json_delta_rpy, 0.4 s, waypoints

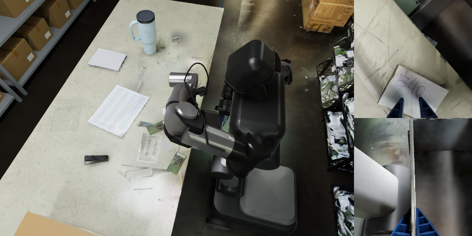R 81 -99 -88, 0 78 -63, 100 0 -1, 3. L 277 -82 14, -11 -14 -98, -77 64 -1, 16. Camera 183 570 1021, 12 -50 -86, -97 -24 0

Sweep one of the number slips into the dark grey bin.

{"right": {"position": {"x": -0.2, "y": 0.0, "z": -0.1}, "grip": 0.00}, "left": {"position": {"x": -27.5, "y": -0.6, "z": -0.9}, "rotation": {"roll": 0.1, "pitch": 0.0, "yaw": -0.3}}}
